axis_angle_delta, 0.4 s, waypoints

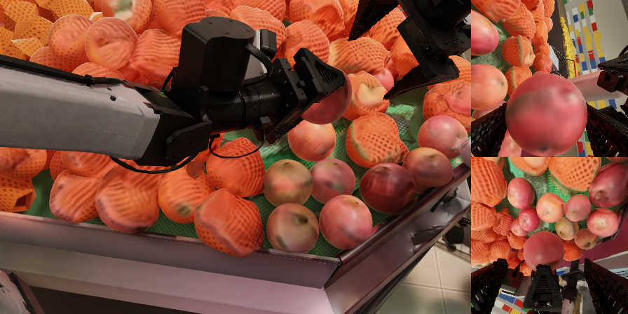R 328 -138 249, 15 44 -89, -83 -43 -35, 93. L 323 -73 193, 53 -79 -32, -14 -45 88, 86. Camera -77 -1 548, 63 7 -78, 8 -100 -3

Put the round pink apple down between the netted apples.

right position: -0.5 4.6 -2.7; rotation: 0.22 0.95 0.21 0.5; gripper: 9.4
left gripper: 7.5
